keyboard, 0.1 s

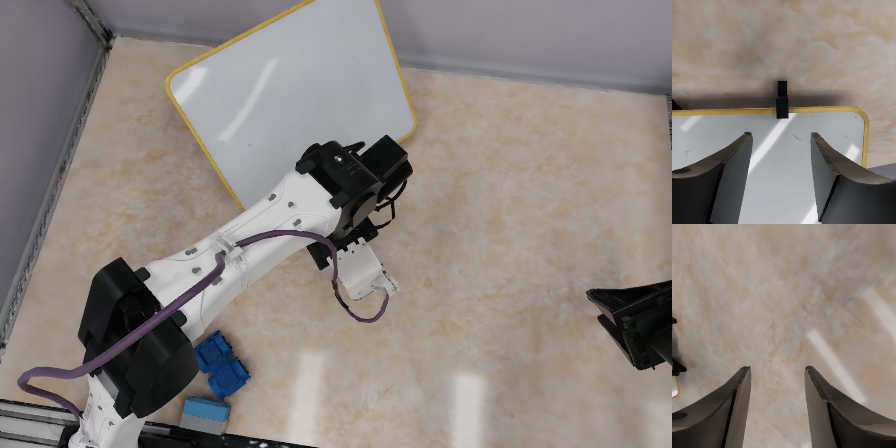R 372 633 96, 2 75 66, 50 56 -66, 45. L -36 668 249, -11 98 13, -84 -2 -54, 45. Camera 757, -1 95 33, 100 1 0

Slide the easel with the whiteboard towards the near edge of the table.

L> a3 f10 w4
